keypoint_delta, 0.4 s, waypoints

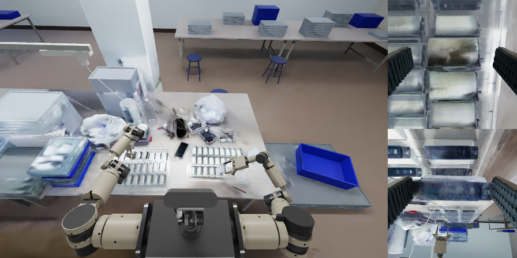R 251 1091 553, -70 71 6, -6 3 -100, 72. L -480 1080 670, -20 98 0, -2 -1 100, 75. Camera 1184, 1 76 65, 100 -2 0

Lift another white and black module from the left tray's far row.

R533524505498501486502499507 L497508501499499504499499495
